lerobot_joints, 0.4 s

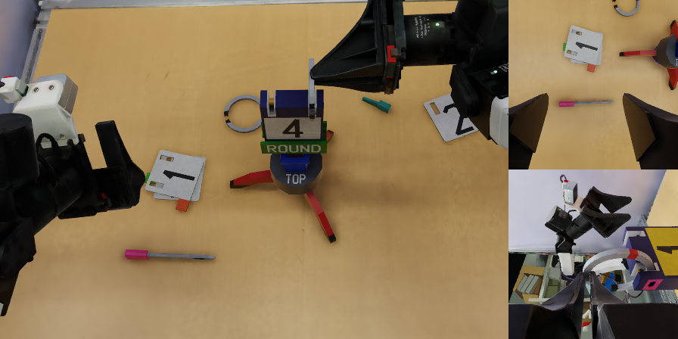R joints 17 113 88 27 -73 89, 385 0 310, -2 100 0, 4 0 -100, 8. L joints -3 60 59 -40 5 -12, 297 268 211, 74 -13 -66, 2 -98 22, 83. Camera 2 -2 854, 43 12 -90, 6 -99 -10
{"right_j1.pos": 17.3, "right_j2.pos": 112.6, "right_j3.pos": 88.0, "right_j4.pos": 26.5, "right_j5.pos": -73.2, "right_j6.pos": 89.4, "right_grip.pos": 9, "left_j1.pos": -3.3, "left_j2.pos": 60.3, "left_j3.pos": 58.6, "left_j4.pos": -39.8, "left_j5.pos": 5.1, "left_j6.pos": -12.2, "left_grip.pos": 98}

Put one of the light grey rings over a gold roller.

{"right_j1.pos": 17.4, "right_j2.pos": 112.5, "right_j3.pos": 87.9, "right_j4.pos": 27.4, "right_j5.pos": -73.5, "right_j6.pos": 88.8, "right_grip.pos": 30, "left_j1.pos": -4.8, "left_j2.pos": 62.5, "left_j3.pos": 59.3, "left_j4.pos": -38.0, "left_j5.pos": 4.5, "left_j6.pos": -12.0, "left_grip.pos": 52}
